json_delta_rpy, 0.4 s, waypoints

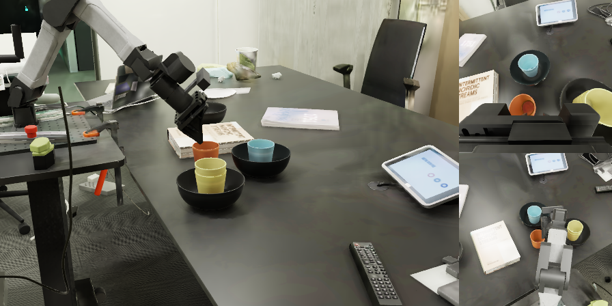R 472 -221 124, 71 -4 -71, -17 -98 -11, 36. Camera 246 -1440 556, 23 90 -36, 97 -25 0

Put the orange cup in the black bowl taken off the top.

{"arm": {"position": {"x": 9.7, "y": -2.5, "z": -20.0}, "rotation": {"roll": -0.4, "pitch": 0.0, "yaw": -0.3}, "grip": 0.49}}
